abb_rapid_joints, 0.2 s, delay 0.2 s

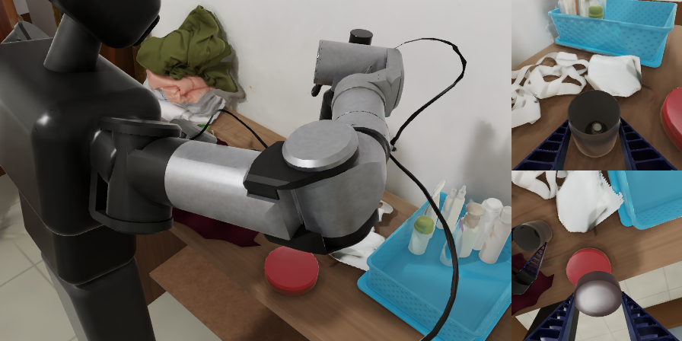R joints -75 -99 52 -114 -109 93 -35, 290 -332 182, 0 1 -100, -27 -96 -1, 53. L joints -51 23 -71 -101 -5 33 36, 361 -214 37, 47 -81 -34, -86 -50 0, 53. Camera -229 -708 790, 52 57 -64, 74 -67 0
T_ROB_R: MoveAbsJ [-74.6,-98.6,51.9,-113.8,-109.3,93.4,-35.2], vmax, fine, tool0;
T_ROB_R: g_MoveTo 53.0;
T_ROB_L: MoveAbsJ [-50.7,22.5,-71.3,-100.5,-5.0,33.1,35.8], vmax, fine, tool0;
T_ROB_L: g_MoveTo 53.1;

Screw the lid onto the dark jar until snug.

T_ROB_R: MoveAbsJ [-78.3,-87.0,58.9,-109.2,-104.1,90.0,-29.2], vmax, fine, tool0;
T_ROB_R: g_MoveTo 12.5;
T_ROB_L: g_MoveTo 11.5;
